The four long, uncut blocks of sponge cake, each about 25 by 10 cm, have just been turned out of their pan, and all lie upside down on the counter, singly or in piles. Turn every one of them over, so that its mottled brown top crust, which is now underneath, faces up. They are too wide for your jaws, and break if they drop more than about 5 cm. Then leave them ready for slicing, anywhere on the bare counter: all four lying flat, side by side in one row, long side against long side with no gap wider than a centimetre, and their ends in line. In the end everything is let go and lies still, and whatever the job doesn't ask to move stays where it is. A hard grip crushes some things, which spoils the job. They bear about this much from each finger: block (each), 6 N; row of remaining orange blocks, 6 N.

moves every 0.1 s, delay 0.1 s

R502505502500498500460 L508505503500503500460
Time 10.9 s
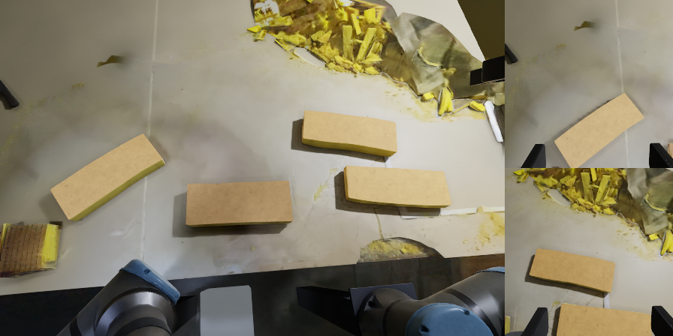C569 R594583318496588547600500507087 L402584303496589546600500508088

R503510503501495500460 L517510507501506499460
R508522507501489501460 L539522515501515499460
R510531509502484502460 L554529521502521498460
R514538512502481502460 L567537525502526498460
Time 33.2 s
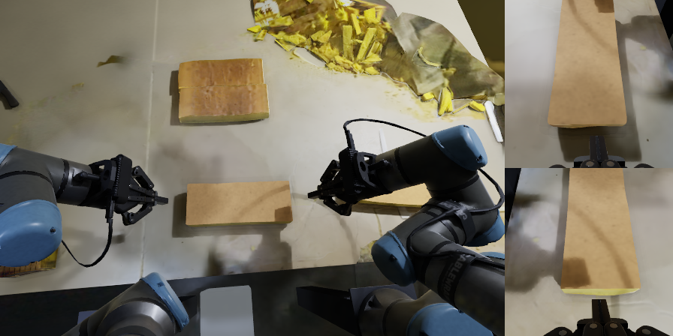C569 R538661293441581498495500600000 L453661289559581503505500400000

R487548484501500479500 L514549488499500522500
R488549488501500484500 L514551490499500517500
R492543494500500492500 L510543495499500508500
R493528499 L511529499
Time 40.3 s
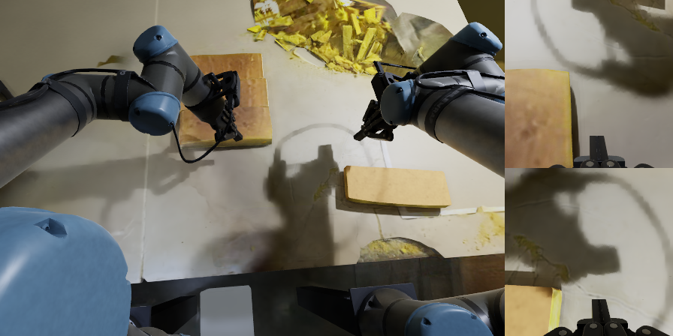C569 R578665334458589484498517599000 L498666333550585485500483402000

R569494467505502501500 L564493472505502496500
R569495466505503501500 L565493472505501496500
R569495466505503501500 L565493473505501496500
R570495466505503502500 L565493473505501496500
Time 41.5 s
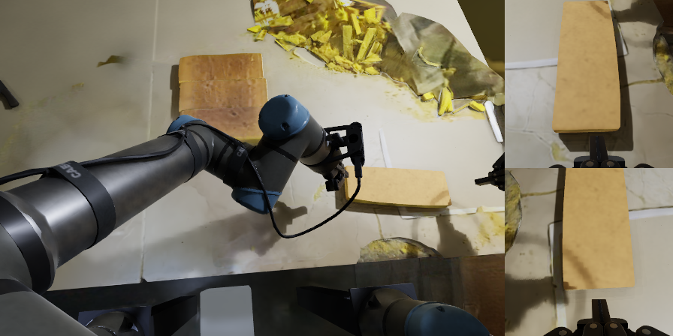C569 R645659301453588503506500600000 L561660306561579496494500400000

hold
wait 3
R497511495500500498500 L500511498501500506500
R494522491500500497500 L502522495501500511500
R489540487500500494500 L504542490501500519500
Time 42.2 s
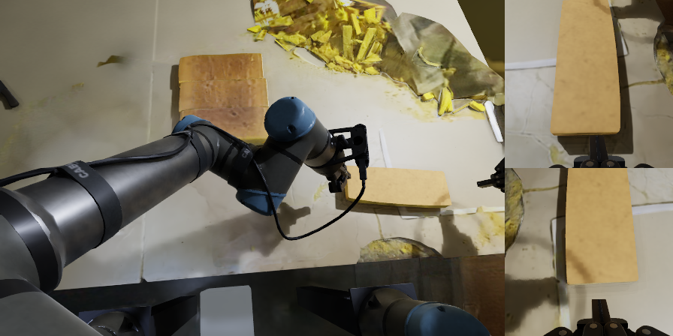C569 R645662300454589503506500600000 L562662305558581497494500400000

R487551485500500493500 L505553488501500522500
R488551489500500495500 L507552490501500516500
R491542495 L509543495500500507500
R492525500 L515525498
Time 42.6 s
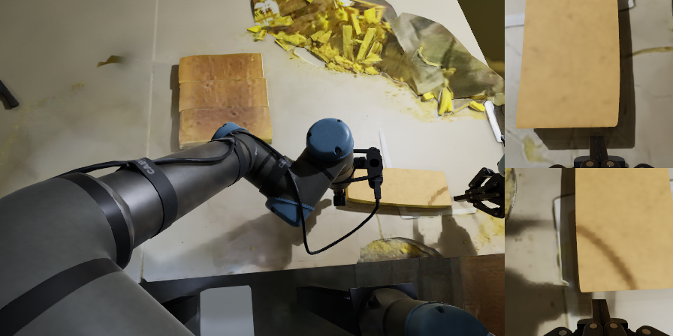C569 R641678295461592503506500600000 L564679302539592498494501400000

R490514500 L520514498
R491504501 L517503499
R493502501 L510503499
R497500501 L503501500
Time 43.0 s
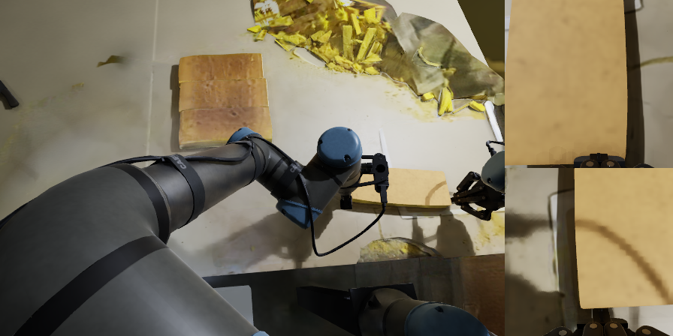C569 R638683295461592503506500600000 L570684301539592498494500400000

R498500501
hold
hold
R499494501 L500495499
R499489501 L500489500
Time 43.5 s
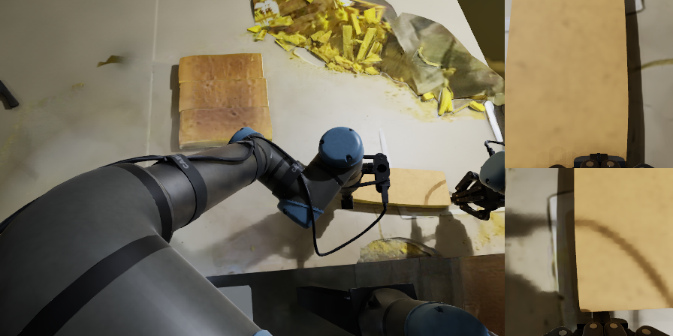C569 R638683295461592503506500600000 L571684301539592498494500400000

R500476505 L501475503
R501467508 L502465507
R501458517 L502457516
R501457522 L502455523
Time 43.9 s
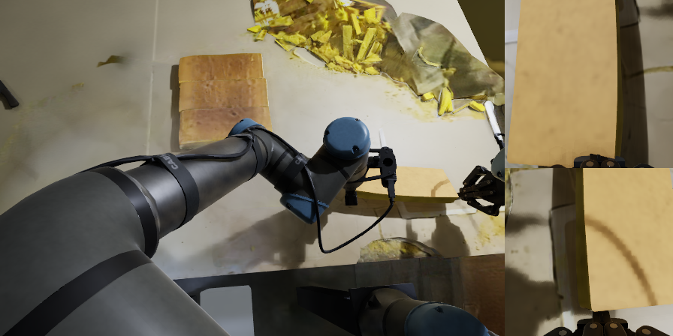C569 R638675297461592502506500600000 L571676303538592497494500400000

R501466524 L502463524
R500477520 L502474520
R499490512 L501488511
R499496506 L501493506
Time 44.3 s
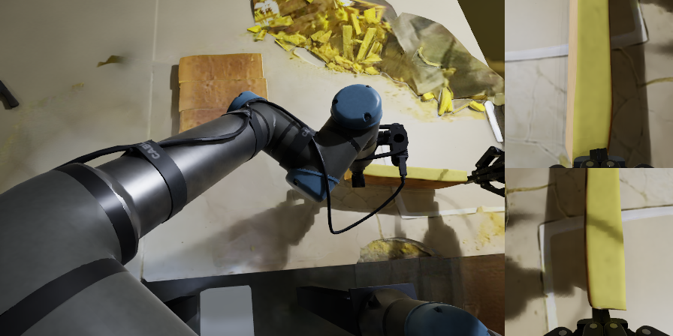C569 R638663305461592503506500600000 L571665310538592498494500400000

L500498501
L500498501
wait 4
R495500500499500500500 L495498499
R489499499498500500500 L490497498499500500500
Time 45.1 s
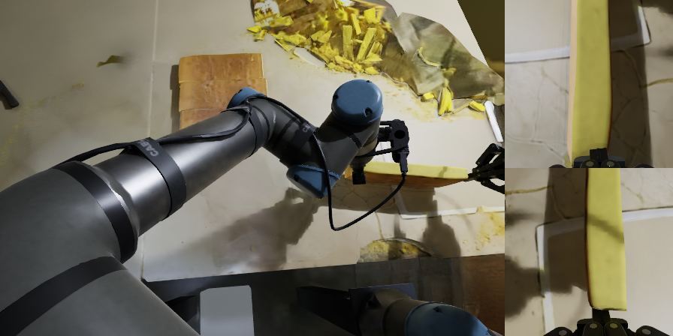C569 R638663305461592503506500600000 L571664311539592498494500400000

R472498497496499500500 L473496495496499500500
R459496496494499499500 L460495493494499499500
R443497494491498499500 L443496490492498499500
R436498493490498500500 L436497489491498499500
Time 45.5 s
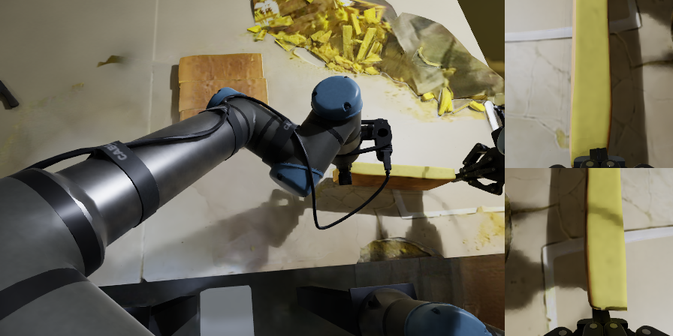C569 R627662304461592497505505600000 L561663309539592493495494400000

R429499493490497500500 L429498488490498500500
R428499493490498500500 L428498487490498500500
R427499493489498500500 L428498487489498500500
R427499493489498500500 L428498487489497499500
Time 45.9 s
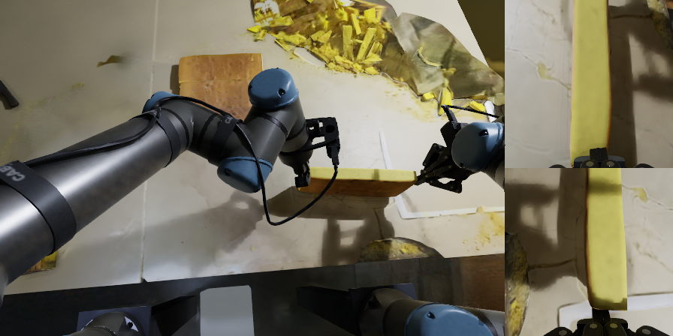C569 R602662302462591484502519598000 L535663304539590482498482402000

R427499493489497500500 L428498487489497499500
R427499493490497500500 L428499486490497499500
R427499492489498500500 L428498487490498500500
R427500493489498500500 L428499487490498500500
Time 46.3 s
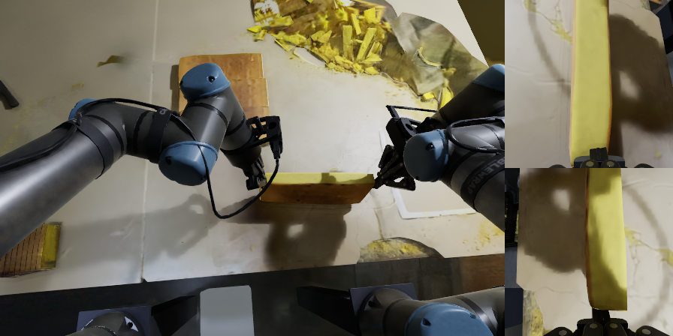C569 R575661299462588470499532595000 L508663300540587471501468405000

R427500493489498500500 L427498487490498500500
R426500494490497500500 L427499486490497500500
R426499494490497500500 L427499486489497500500
R426500494489497500500 L428500486489497500500
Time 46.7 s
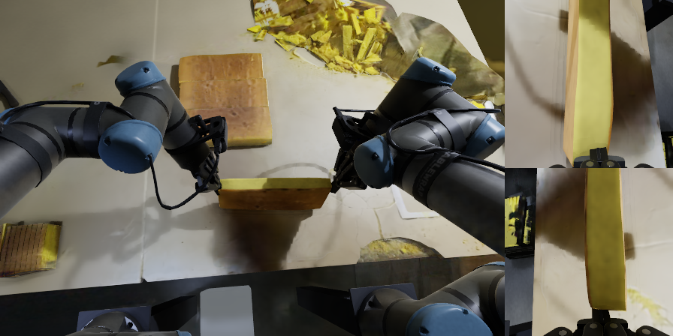C569 R549662297464583457496545589000 L482663295541582461504456410000

R434503501490498500500 L436502495491498499500
R442507508492499500500 L443505504492498499500
R463510527496499500500 L463509524495499500500
R477511541 L478511538497499500500
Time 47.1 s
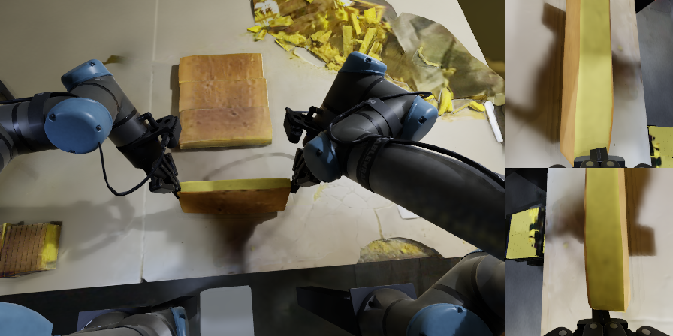C569 R526663298465577447494555584000 L459664294542577453506446416000

R491511552 L492511550501500500500
R494511553502500501500 L495511552502500500500
R496514552506500501500 L497513551506500500500
R496517550509500501500 L497517549508500501500
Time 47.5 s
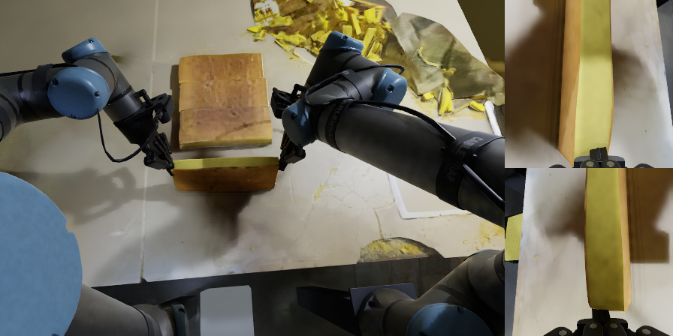C569 R522667316465577447494554584000 L455668312542578453506446416000

R496523544512500501500 L498523542512500501500
R497528539514500501500 L498527538514500501500
R497527531513500501500 L499526530514500500500
R498525526512500501500 L499524526512500500500
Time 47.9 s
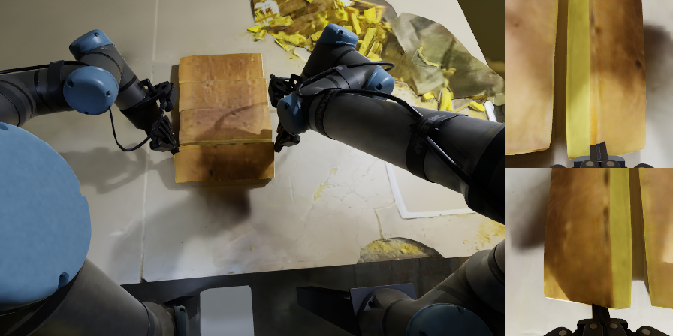C569 R520675331464584460493541591000 L454676327541585466507460409000

R498517520508500501500 L499516519508500500500
R499512516506500501500 L499511515505500500500
R499505510 L500505509
R499503506 L500504506
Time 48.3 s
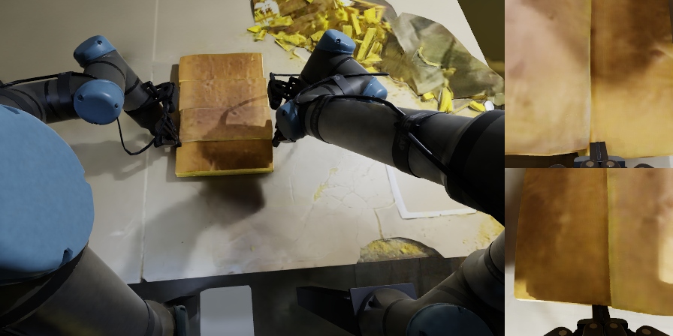C569 R520681338463587468493532595000 L453682334541588474507469405000

R499502503 L501501502
R500501502
hold
hold
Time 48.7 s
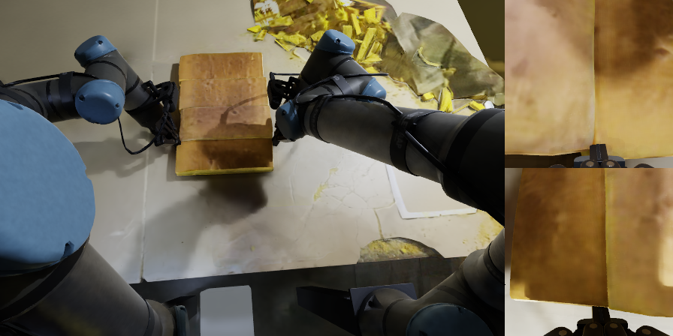C569 R520682339463587469493531595000 L453683335541588474507469405000

hold
R501500502 L499499500
R503499502 L497499500
R508490502 L492489500
R512480502 L488480499
R515463506503501502540 L484462503503499499540
R516453511506501503540 L483453506506499497540
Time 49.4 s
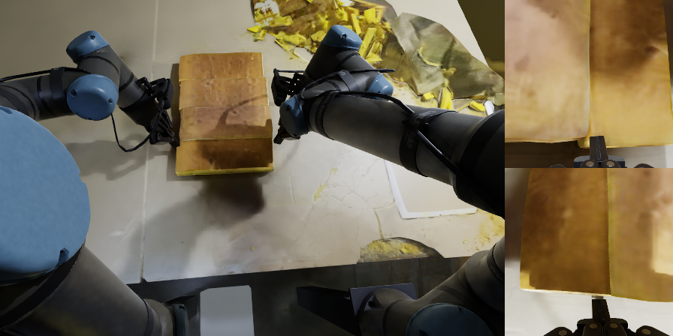C569 R523678339463587469493531595000 L450678335541587474507469405000

R517445519511501507540 L480443515513499494540
R519443525514501510540 L478442519516499492540
R519443528517502513540 L476442522519498491540
R519446527517502512540 L477444521518498491540
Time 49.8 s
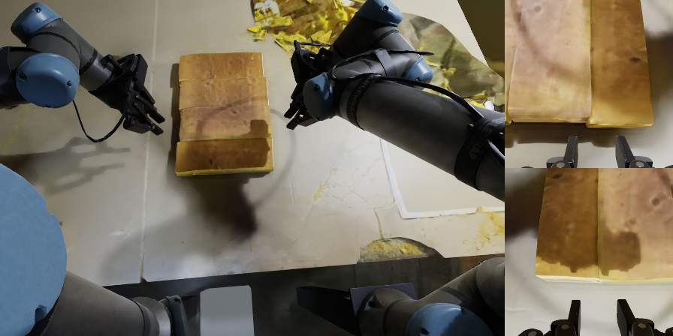C569 R529658346454587481492517598041 L443659340548587489506484402042

R514460520513502509540 L483457516514498493540
R510472515509501506529 L488470511510499495528
R505487507504500503517 L494486505504499498516
R503494503502500501505 L497493502
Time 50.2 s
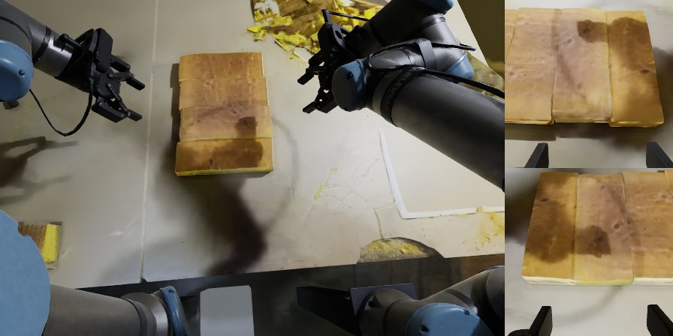C569 R534645352445583495493501600085 L438645346556583503507499400086

hold
hold
hold
hold
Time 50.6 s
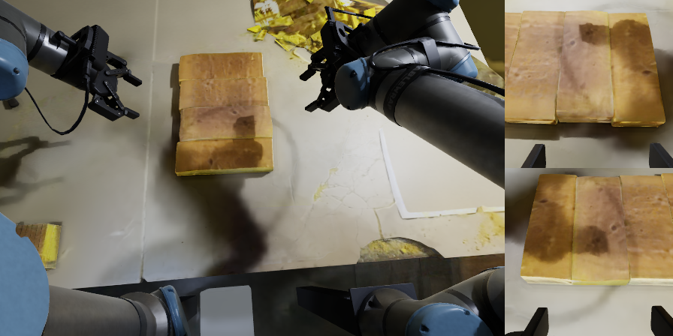C569 R534644353444583496493500600087 L437644346556583504508500400088

hold
hold
hold
hold
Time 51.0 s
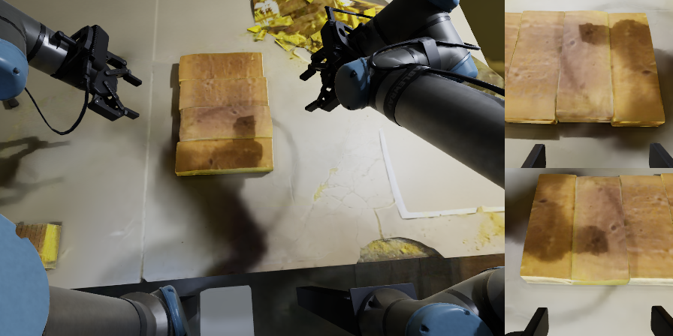C569 R534644353444583496493500600087 L437644346556583504508500400088

hold
hold
hold
hold
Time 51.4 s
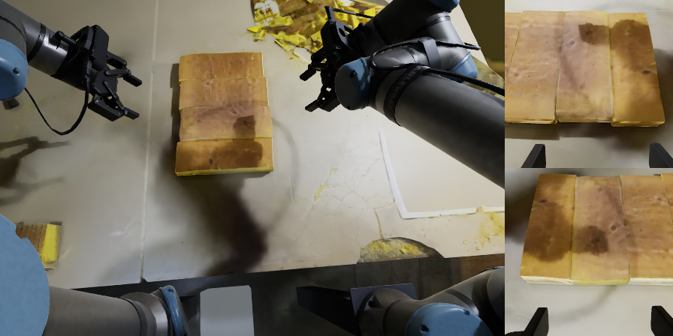C569 R534644353444583496493500600087 L437644346556583504508500400088

hold
hold
hold
hold
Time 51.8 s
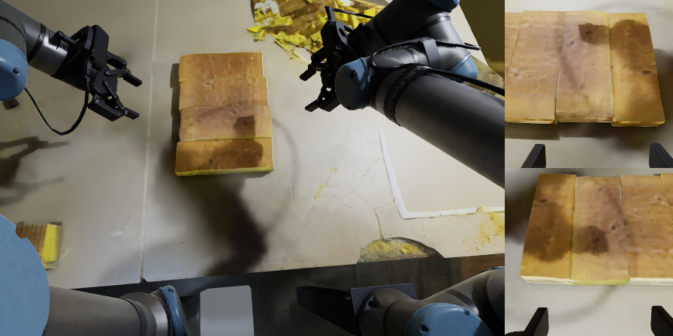C569 R534644353444583496493500600087 L437644346556583504508500400088

done
